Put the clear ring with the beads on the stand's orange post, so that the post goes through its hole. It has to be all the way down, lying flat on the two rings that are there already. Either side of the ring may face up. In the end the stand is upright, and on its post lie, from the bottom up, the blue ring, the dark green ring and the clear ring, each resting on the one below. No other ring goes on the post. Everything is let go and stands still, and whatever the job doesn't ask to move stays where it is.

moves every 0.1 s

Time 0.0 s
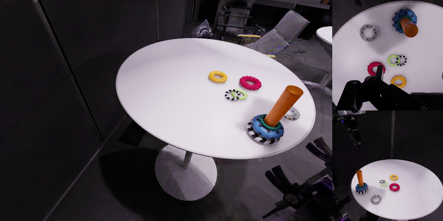C546 R593520340499599511404502471088e659437233

R506513505495501499500
R511526510490503499500
R514531512488503499500
R516537516484504499500
R515538518483503499500
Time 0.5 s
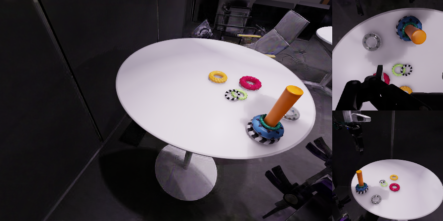C546 R597528342501600503403502474088e657435239

R514538521481503499500
R509527518485502499500
R509528519485503499500
R509530518484503500500
R512534519482503500500
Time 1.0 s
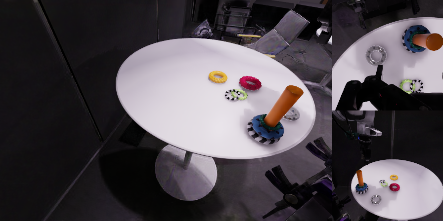C546 R604543347504598483402500479088e649433257

R509526517485502500500
R509528519485503500500
R509530519484503500500
R511534520482504500500
R509527518485503500500
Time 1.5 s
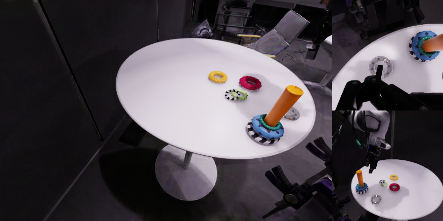C546 R609556351505594465401499484088e643435275

R509530519485503500500
R509532519484503500500
R511536519482504500500
R508528518485503500500
R509531519485503500500
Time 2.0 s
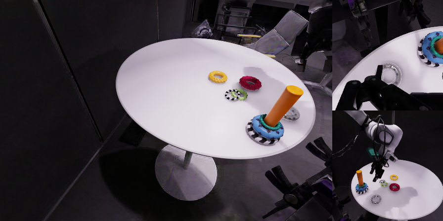C546 R613567355505587450401499488088e638442292

R509533519484503500500
R510537519483504500500
R508529518486503501500
R508533518485504501500
R508533517485504501500
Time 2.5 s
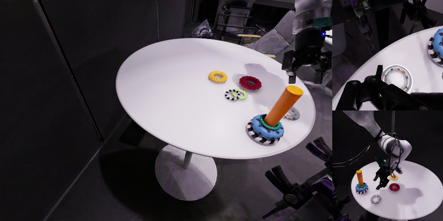C546 R618581358505576435400500493088e634456310

R508534517485504500500
R507531516486503500500
R505528514488503501500
R502523511489503501500
R500517510491503501500
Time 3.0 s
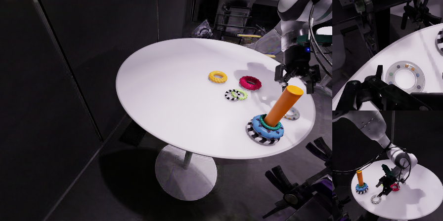C546 R621593360503565424400501496088e633470322

R500513509493502501500
R499509508494502501500
R499507508495502501500
R499506507495502501500
R499506507495502501500
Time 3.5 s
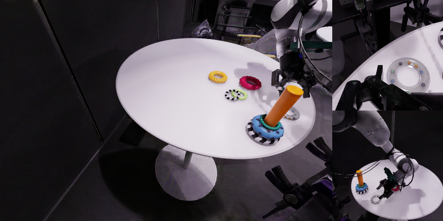C546 R622598361503560420400501497088e633477327

R499506506495502501500
R499504506496502501500
R498502506498502501500
R498499506
R498496506
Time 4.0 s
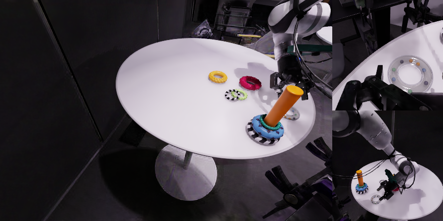C546 R622600361503558418400502497088e633481329

R497496505
R498496505
R498497504
R499499503
hold
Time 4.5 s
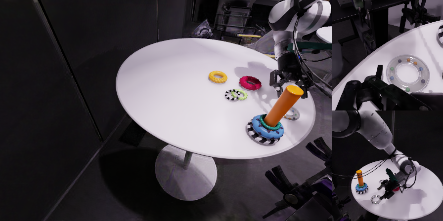C546 R622599362501557418400500499088e634482329

hold
hold
hold
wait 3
R499508494
R498518490
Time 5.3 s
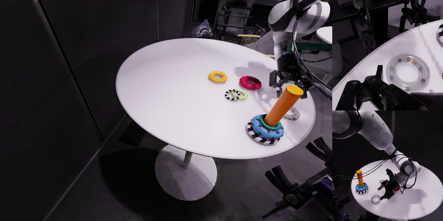C546 R622600362501557418400500499088e634483329

R498518490
R498522487
R498522486
R498520487
R498517487
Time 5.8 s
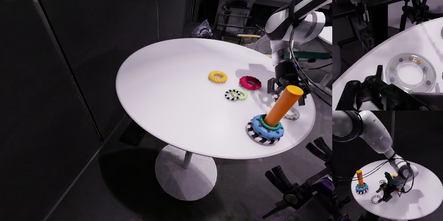C546 R622606359501556417400501499088e633485330

R498515488
R499513489
R499511489
R499511490
R499511490
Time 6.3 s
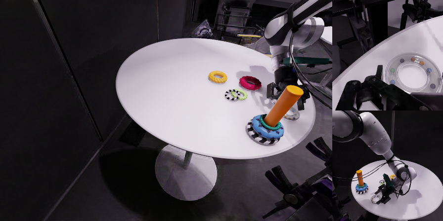C546 R622609356501556417400501499088e633485330

R498511490
R499509491
R499507493
R499506495
R499505496
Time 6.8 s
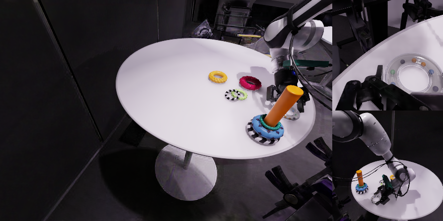C546 R622611354501556417400501500088e632485330

R499504496
R499504496
R499503496
R499500497
R500497498
